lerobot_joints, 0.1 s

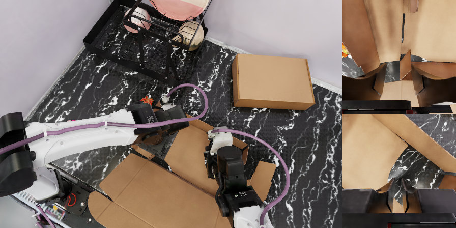R joints 35 95 43 4 0 -1, 311 -85 20, 55 39 -74, 59 -81 1, 15. L joints -40 104 73 -54 -7 -38, 247 103 53, 15 3 -99, -2 -100 -3, 57. Camera 146 -20 750, 31 17 -94, 45 -89 -1
{"right_j1.pos": 35.1, "right_j2.pos": 95.4, "right_j3.pos": 43.5, "right_j4.pos": 3.7, "right_j5.pos": -0.2, "right_j6.pos": -1.0, "right_grip.pos": 17, "left_j1.pos": -39.6, "left_j2.pos": 103.8, "left_j3.pos": 72.9, "left_j4.pos": -53.9, "left_j5.pos": -6.7, "left_j6.pos": -38.0, "left_grip.pos": 66}

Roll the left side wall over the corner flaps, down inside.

{"right_j1.pos": 35.3, "right_j2.pos": 95.5, "right_j3.pos": 43.5, "right_j4.pos": 2.2, "right_j5.pos": -0.7, "right_j6.pos": -0.9, "right_grip.pos": 18, "left_j1.pos": -39.1, "left_j2.pos": 103.4, "left_j3.pos": 73.0, "left_j4.pos": -53.0, "left_j5.pos": -5.8, "left_j6.pos": -36.6, "left_grip.pos": 65}
